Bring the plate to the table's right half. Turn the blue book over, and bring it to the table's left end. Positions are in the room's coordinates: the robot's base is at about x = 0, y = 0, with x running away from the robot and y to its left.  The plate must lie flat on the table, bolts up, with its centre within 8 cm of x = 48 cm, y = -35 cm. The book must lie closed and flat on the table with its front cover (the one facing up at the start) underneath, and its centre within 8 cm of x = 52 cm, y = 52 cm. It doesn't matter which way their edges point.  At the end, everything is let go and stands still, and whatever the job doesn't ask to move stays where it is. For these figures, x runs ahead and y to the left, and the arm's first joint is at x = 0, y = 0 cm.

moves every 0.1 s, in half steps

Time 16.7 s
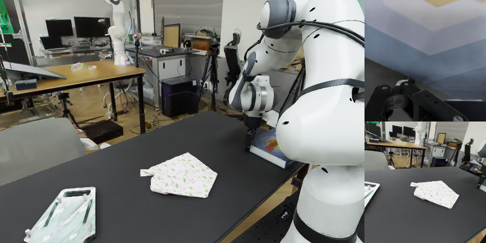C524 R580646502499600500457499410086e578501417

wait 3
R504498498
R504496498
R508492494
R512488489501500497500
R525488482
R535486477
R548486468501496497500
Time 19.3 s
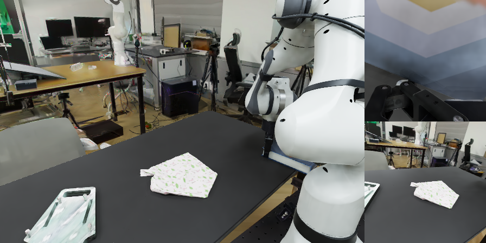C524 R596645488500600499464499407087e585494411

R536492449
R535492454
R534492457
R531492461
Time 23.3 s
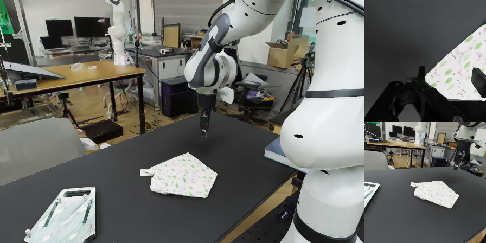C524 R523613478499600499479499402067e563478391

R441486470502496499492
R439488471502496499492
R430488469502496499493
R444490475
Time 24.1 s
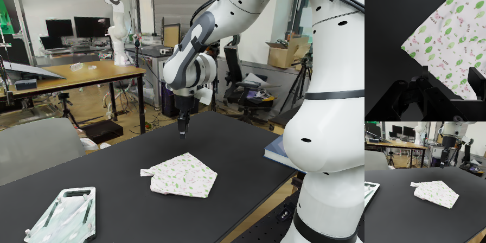C524 R503611470499600499482499402058e557479389

R435502480502496499492
R432502479502496499492
R422502476502496499494
R438502481
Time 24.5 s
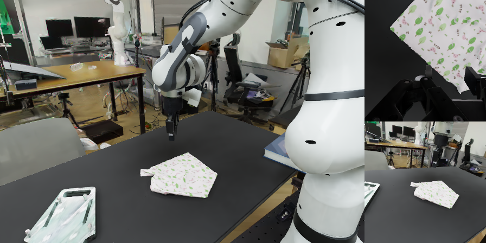C524 R490611466499600500484500401050e553480389

R434504478501496497500
R433506476501494497500
R422508473499494498500
R439506478
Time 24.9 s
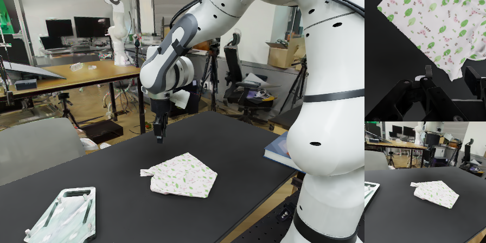C524 R479612461500600500486500401050e550481390

R437508475500494500493
R435510471502494499493
R427512464502494499495
R441510470
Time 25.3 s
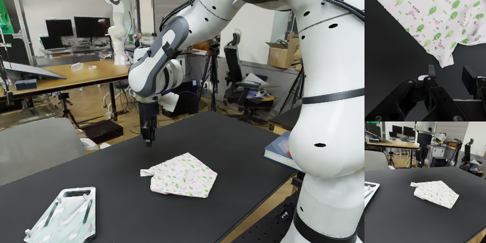C524 R471613457500600500488500401043e546483390

R440512468501494497500
R438514467501492497500
R428514461502492499500
R441512470500494500500
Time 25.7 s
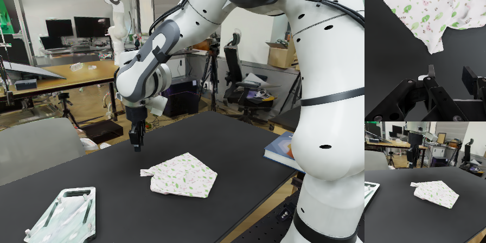C524 R461614451500600500491500400044e542485390

R439512466500494500494
R437512466500492500494
R428514461502492499495
R441512470501494497500
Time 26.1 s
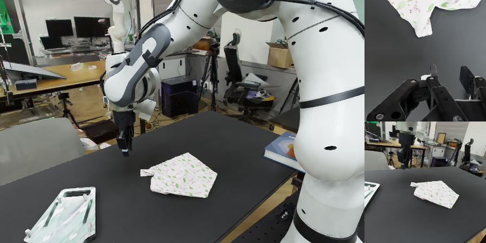C524 R450616443499600500495500400038e537488390

R438514467501494497500
R434514465502492499500
R425516461502492499500
R440514468500494500500
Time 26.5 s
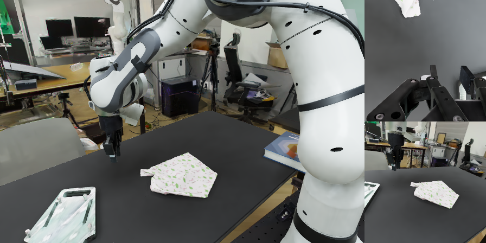C524 R440618437500600500498500400038e532492390

R437518470500492500495
R433522472500492500495
R422526469502490499500
R440522475502492499500
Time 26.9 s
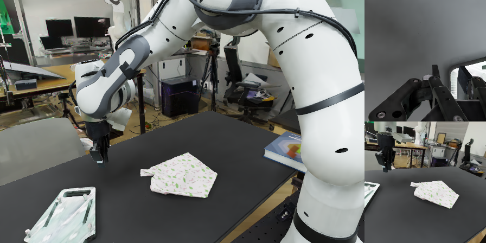C524 R430620431500600500502500400033e526496390

R436530477502492499500
R433536481502492499500
R427542482502490499500
R439536487500492500500
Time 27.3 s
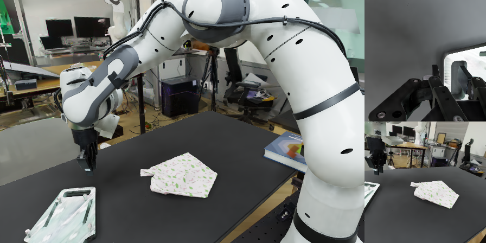C524 R423624427500600500505500400033e521502390

R444536489500492500500
R452532496502494499500
R456528498502494499500
R461526498502494499500
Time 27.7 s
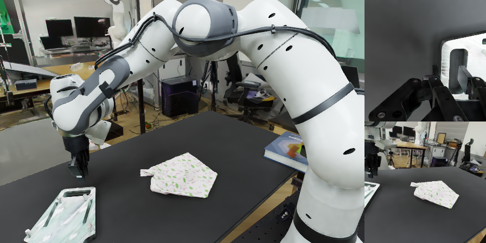C524 R415629425500600499508499400033e516509390

R466522500502494499500
R473518501502494499500
R476516501
R479514502502494499500
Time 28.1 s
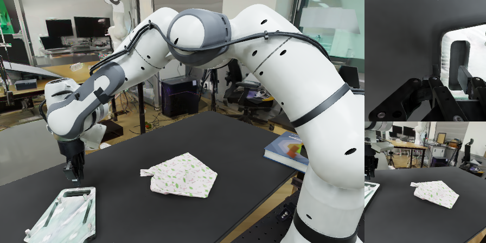C524 R411632424500600499509499400033e513513390

R480512501503494501500
R479512500503494501500
R485510501503494501500
R488506504502494499500
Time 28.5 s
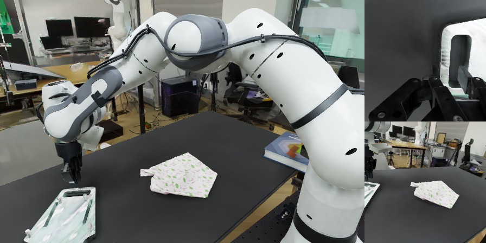C524 R409633423500600499510499400033e512516390

R494504506
R497502506
R496500505
R497500504504494500500
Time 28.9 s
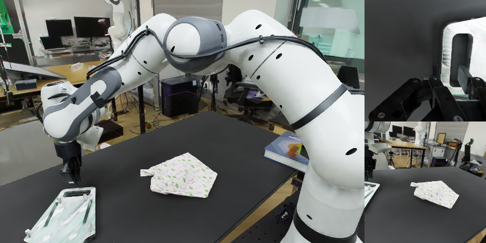C524 R409633423500600499510499401033e512517390

hold
hold
hold
hold
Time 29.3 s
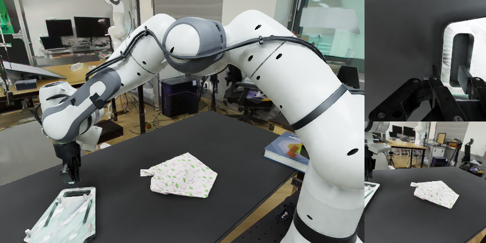C524 R409634423501600500512500401033e511517390

hold
hold
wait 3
R502510499
R504520498
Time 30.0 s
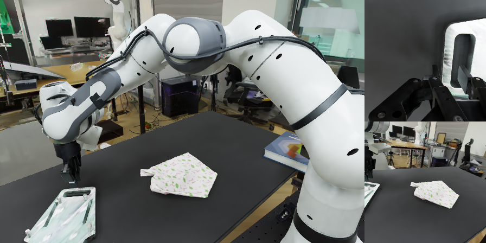C524 R409634424501600501512500401033e511517390

R505532497498502501500
R509540495
R509542495
R507536496
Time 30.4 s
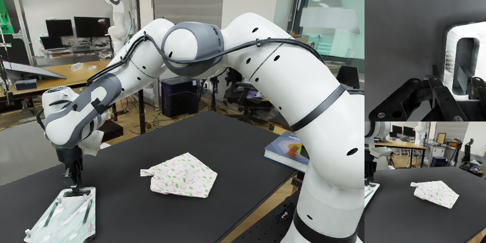C524 R409638424501600500512500401033e511519390

R504530495
R504524495
R503522496
R504520498
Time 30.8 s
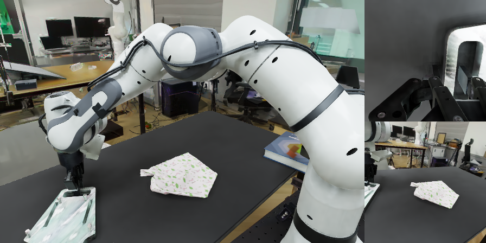C524 R410642423501600500512500401033e510520391

R502520499
R502518499
R501514497
R499510498
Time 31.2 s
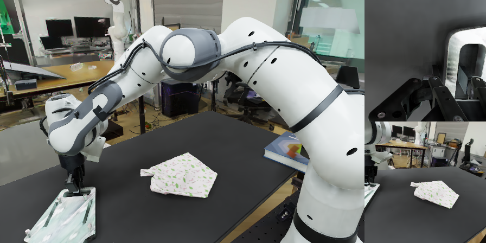C524 R410644423501600500512500401033e510521391

R499506498
R499506498
R499506498
R500506500
R500506500500502500467
R502506499500502500467
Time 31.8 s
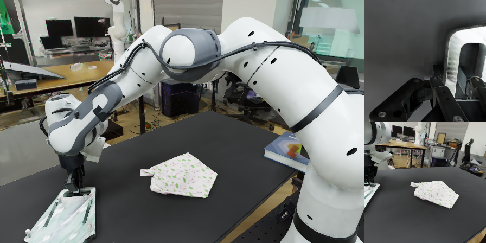C524 R410643424500600500512500401026e510521391

R502506499500502500469
R502508495500502500479
R504502495500502500484
R504502495500502500484
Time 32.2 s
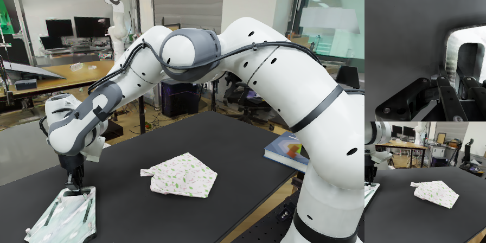C524 R410643424500600500512500401016e510521390

R504502495500502500484
R504502495
R504502495
R504502495
R504502495
R504502495
R504502495
R504502495
R504502495
R504502495
R504502495
R504502495
R504502495
R504488495504502500490
R504476495507502501490
R504442498519502501490
R504408500530502502490
R504364500543502504490
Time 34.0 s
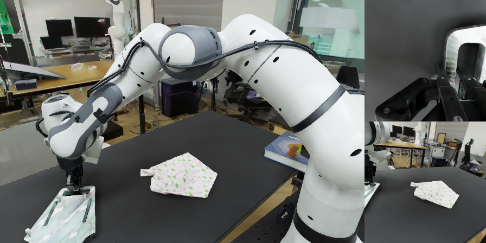C524 R409641424499600508513509401016e510518387

R507326501550504505490
R512348501539504504490
R518344504541506505490
R523344508545506508490
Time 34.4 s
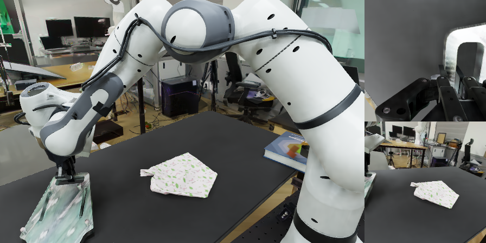C524 R407625422498596529513529405016e511506377

R522338511552504509490
R521330505555504509490
R521330498557504510490
R525332496557504510490
